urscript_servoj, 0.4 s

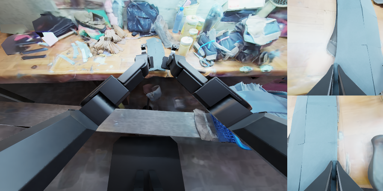R joints -40 16 46 -75 -48 -41 48, 711 -133 22, 64 10 -76, -7 -98 -19, 8. L joints 41 0 -45 66 37 40 -51, 710 -2 24, 63 -17 -76, -3 -98 19, 9. Torso joints 100. Base. Camera 218 27 468, 49 -1 -87, -1 -100 1
servoj([-0.7039, 0.2846, 0.8027, -1.3112, -0.8390, -0.7200, 0.8430]) # right
rq_move(233) # right
servoj([0.7199, 0.0045, -0.7889, 1.1564, 0.6387, 0.6944, -0.8816]) # left
rq_move(233) # left
set_torso([0.100])
set_base([0.000, 0.000, 0.0000])

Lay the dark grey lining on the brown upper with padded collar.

servoj([-0.7068, 0.2831, 0.8069, -1.3070, -0.8347, -0.7238, 0.8444]) # right
rq_move(255) # right
servoj([0.7215, 0.0045, -0.7915, 1.1492, 0.6387, 0.6945, -0.8800]) # left
rq_move(255) # left
set_base([0.000, 0.000, -0.0003])
